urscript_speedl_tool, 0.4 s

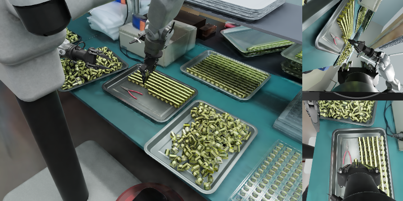R -33 704 947, -21 97 14, 65 3 76, 6. L -180 599 938, 90 6 -43, 25 -88 40, 39. Camera 764, 0 65 76, 100 0 0

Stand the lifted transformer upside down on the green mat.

speedl(in_tool([0.022, -0.070, -0.078, 0.20, 1.13, 0.35]), a=5) # right
rq_move(255) # right
speedl(in_tool([-0.001, -0.001, 0.064, 0.00, 0.00, 0.00]), a=5) # left
rq_move(147) # left
